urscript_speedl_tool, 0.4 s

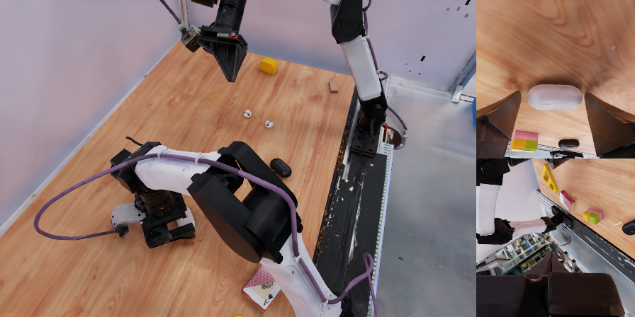R -19 427 558, -25 59 -77, 35 79 50, 0. L -131 684 338, 0 100 0, -40 0 92, 84. Camera 700, 0 79 61, 100 0 0

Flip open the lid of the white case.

speedl(in_tool([0.000, 0.000, 0.000, 0.00, 0.00, 0.00]), a=5) # right
rq_move(255) # right
speedl(in_tool([-0.001, -0.007, -0.038, 0.01, 0.01, 0.14]), a=5) # left
rq_move(19) # left
